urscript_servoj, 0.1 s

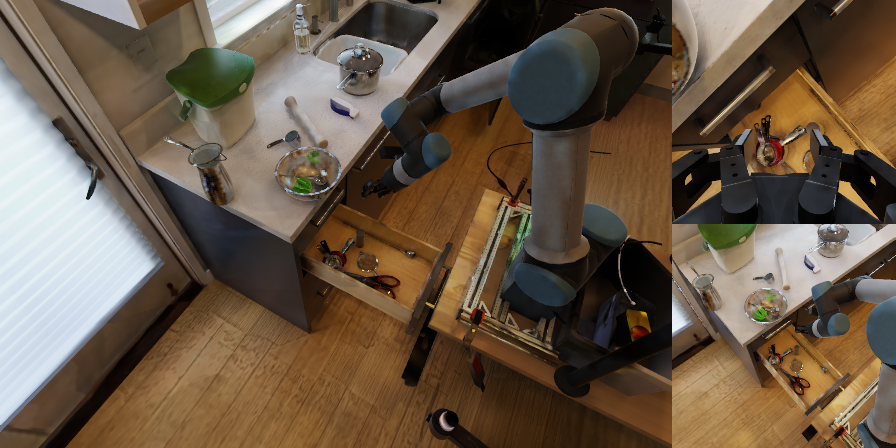R joints -199 -64 108 17 80 206, 527 8 10, 50 2 -86, -57 -74 -35, 52. Camera 266 684 853, 29 -50 -81, -86 -50 0
servoj([-3.4723, -1.1117, 1.8879, 0.2971, 1.3897, 3.5897])
rq_move(100)

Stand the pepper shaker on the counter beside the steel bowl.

servoj([-3.4795, -0.9888, 1.9788, 0.0241, 1.3787, 3.3155])
